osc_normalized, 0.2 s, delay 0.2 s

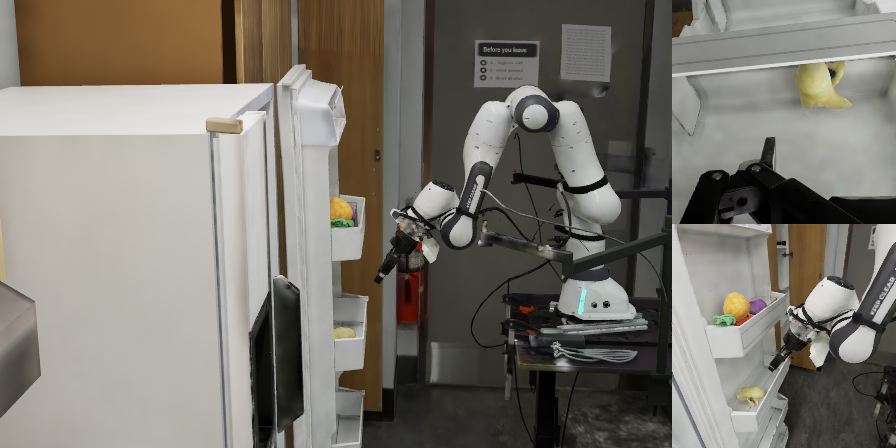R 600 29 229, 54 -3 -84, 6 100 0, 87. Camera 406 2932 1142, 11 -96 -25, -99 -11 0

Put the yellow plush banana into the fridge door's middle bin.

[-0.001, 0.003, 0.001, 0.000, 0.000, 0.000, -0.99]
